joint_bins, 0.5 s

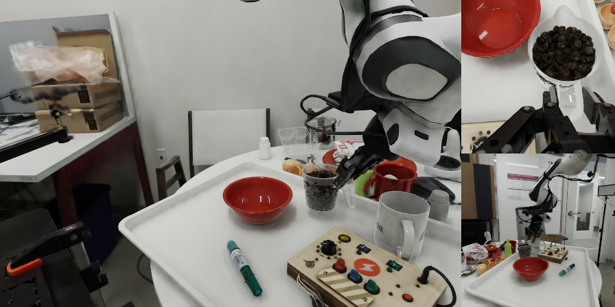R joints -21 55 4 -84 35 125 56, 670 -99 117, 6 55 -83, 99 -13 -2, 26. Camera 167 -362 412, 58 72 -38, 76 -65 -7

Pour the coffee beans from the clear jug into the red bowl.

176 68 98 56 80 168 174 0
